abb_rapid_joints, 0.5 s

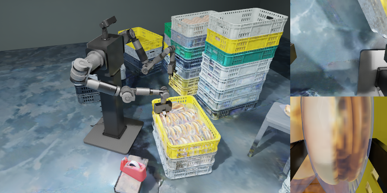R joints 153 -114 -109 -16 9 81 80, 498 5 358, -1 4 -100, -79 -62 -2, 53. L joints -117 -88 105 -111 -13 133 -21, 463 413 546, 4 -3 -100, -1 -100 3, 80. Camera 875 -1473 1618, -28 77 -56, 94 34 0
T_ROB_R: MoveAbsJ [152.9,-113.7,-108.6,-16.1,9.0,80.9,79.9], vmax, fine, tool0;
T_ROB_R: g_MoveTo 52.5;
T_ROB_L: MoveAbsJ [-116.7,-87.6,104.9,-110.7,-13.4,132.9,-21.2], vmax, fine, tool0;
T_ROB_L: g_MoveTo 80.0;

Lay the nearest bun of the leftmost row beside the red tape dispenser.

T_ROB_R: MoveAbsJ [153.8,-113.8,-109.6,-14.5,10.3,80.6,80.0], vmax, fine, tool0;
T_ROB_R: g_MoveTo 44.2;
